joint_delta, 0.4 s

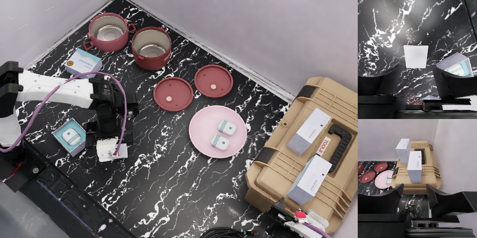R joints -49 66 55 -3 -53 -8, 318 -466 294, 99 8 -16, 7 -100 -3, 66. L joints -40 104 75 -64 19 95, 229 85 57, -24 -23 -94, -72 69 1, 91. Camera -17 -356 1131, 37 27 -89, 63 -77 3

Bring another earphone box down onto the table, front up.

R544532347840551621501 L496517473546500496501
